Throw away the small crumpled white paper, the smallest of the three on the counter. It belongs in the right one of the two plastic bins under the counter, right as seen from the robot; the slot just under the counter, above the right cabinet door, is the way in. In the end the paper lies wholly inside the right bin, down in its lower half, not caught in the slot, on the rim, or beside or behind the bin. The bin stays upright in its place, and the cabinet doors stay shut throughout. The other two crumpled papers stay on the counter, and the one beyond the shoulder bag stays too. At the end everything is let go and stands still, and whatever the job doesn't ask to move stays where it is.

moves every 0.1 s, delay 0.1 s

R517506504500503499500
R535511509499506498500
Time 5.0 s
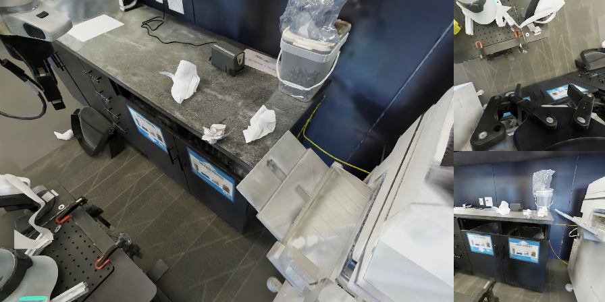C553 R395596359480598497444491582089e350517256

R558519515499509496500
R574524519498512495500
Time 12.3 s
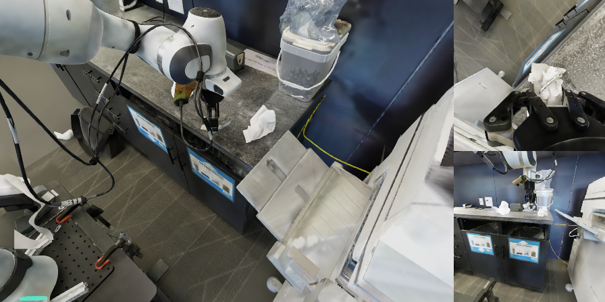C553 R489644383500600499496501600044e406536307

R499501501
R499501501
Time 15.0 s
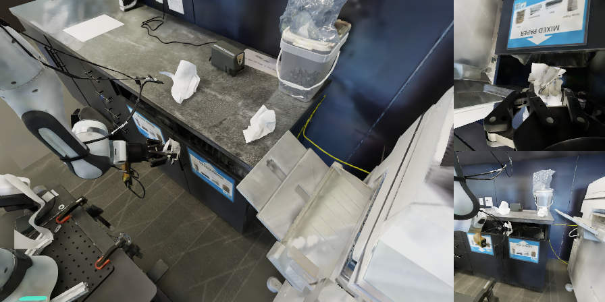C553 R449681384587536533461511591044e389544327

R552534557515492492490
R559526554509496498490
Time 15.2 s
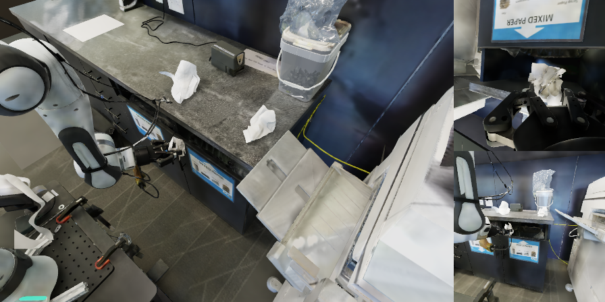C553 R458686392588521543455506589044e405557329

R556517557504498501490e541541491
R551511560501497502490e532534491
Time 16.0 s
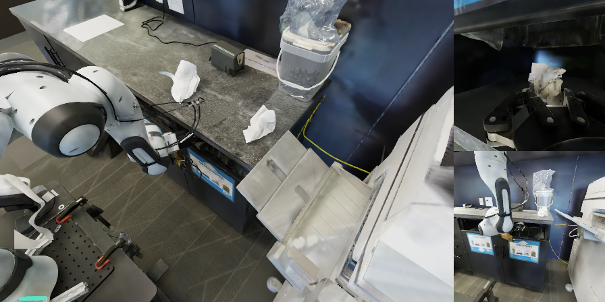C553 R489686415589516543456503590043e419572327

R508520519497496504490
R504519514498496504490
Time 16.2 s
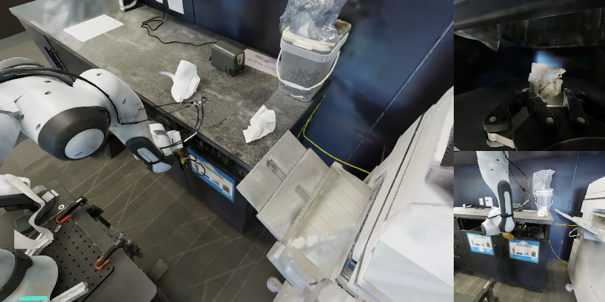C553 R491686417589517543456503590043e419574327

R499518510498496504540
R497517508497495504540
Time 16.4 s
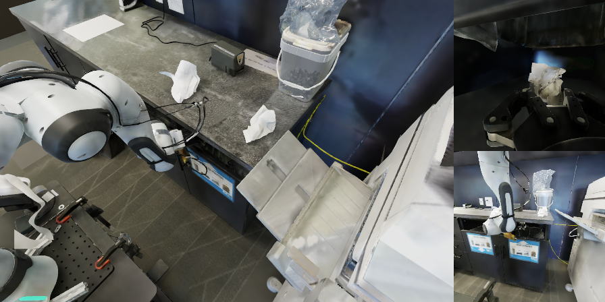C553 R492687418589516543456503590043e420575327

R496516507497495504540
R496515506497495504537
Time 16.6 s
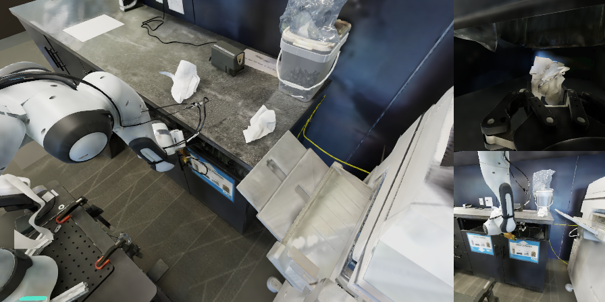C553 R493687418589517543456502590057e420576327

R496515506497496504527
R495515506497496504517
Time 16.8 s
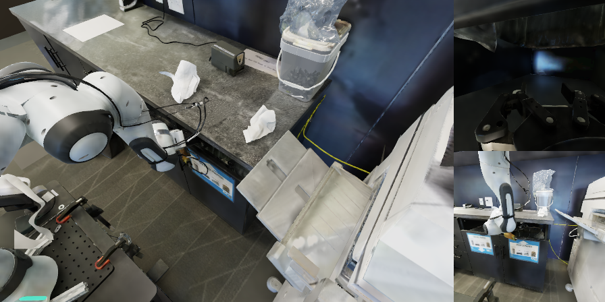C553 R493687418589517543456503590076e420576327

R496513505498497503508
R497509503499498502500
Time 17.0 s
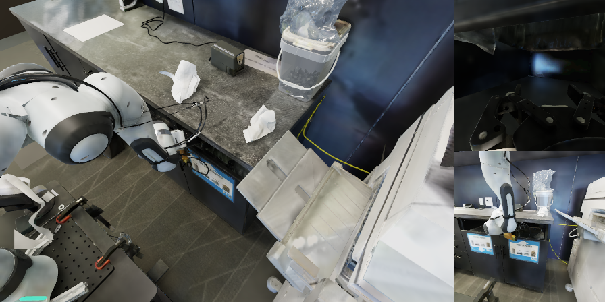C553 R492689419587519545454503589089e420577327

R498505502
R499501501
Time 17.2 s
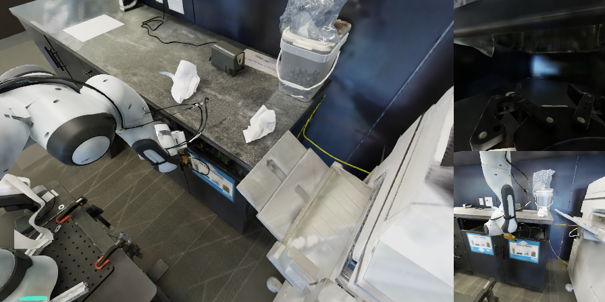C553 R492691419587520546453503588089e421577327

R499499501
R499498501
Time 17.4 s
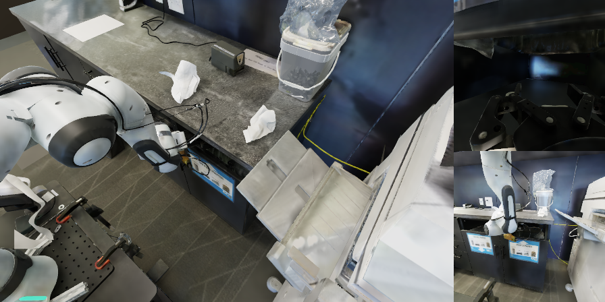C553 R492691420587521546453503588089e421578327

hold
hold
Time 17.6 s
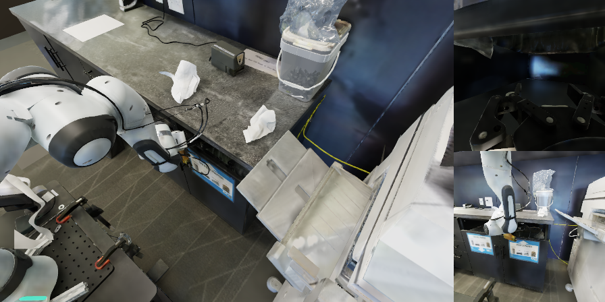C553 R492691420587521546453503588089e421578327

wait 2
R489499491
R478499483
R463498472
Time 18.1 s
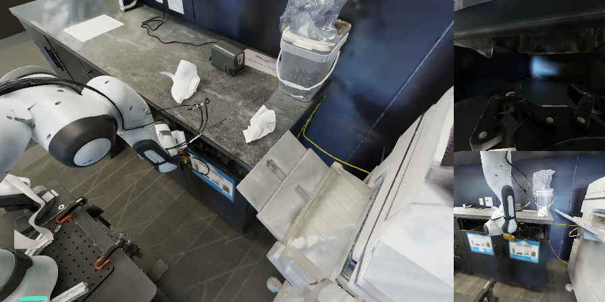C553 R491692420586521546453503588089e421578327

R452493462
R444488455
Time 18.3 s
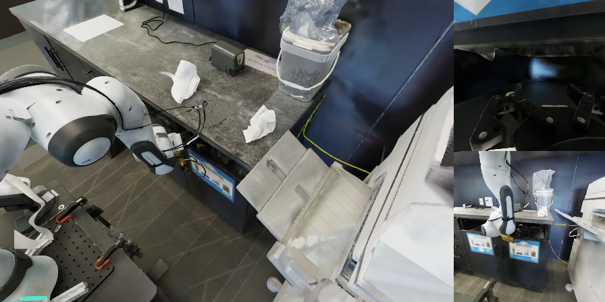C553 R486694417586522546452504588089e421577327

R440485450
R441482448e492465492
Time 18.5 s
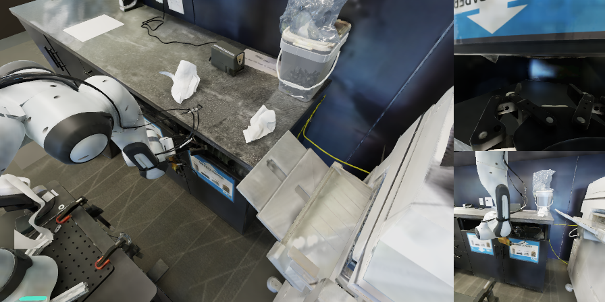C553 R478694413586522546452504587089e420574327

R442481447e494468491
R451481452
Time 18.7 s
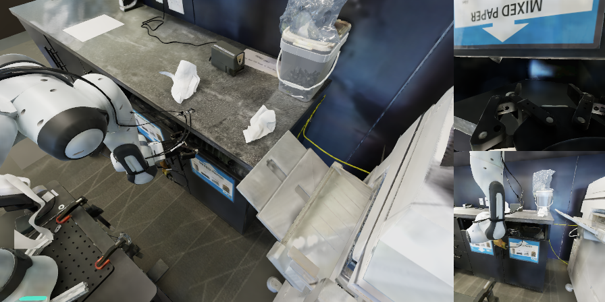C553 R469694407585522547451504587089e419571326

R460483455
R477484466502502499500
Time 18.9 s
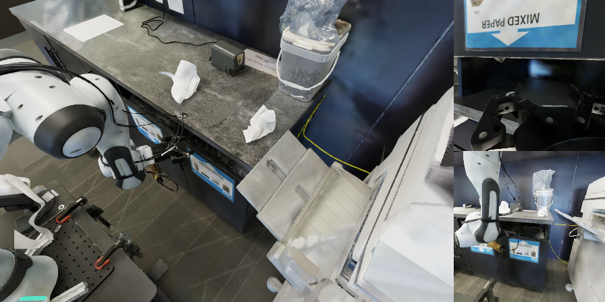C553 R461694402585522547451504587089e419569325

R490484476502503499500e499485493
R499484483502503499500e500488493
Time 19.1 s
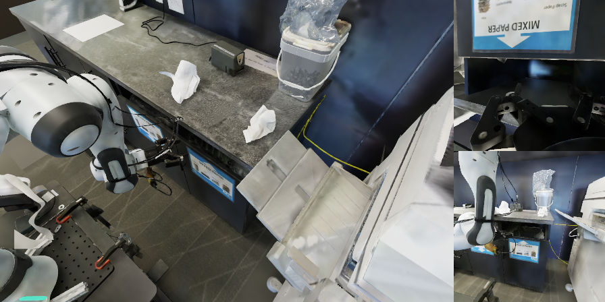C553 R456693398585522548450504587089e419568325

R503485487502503499500
R503487488501503498500
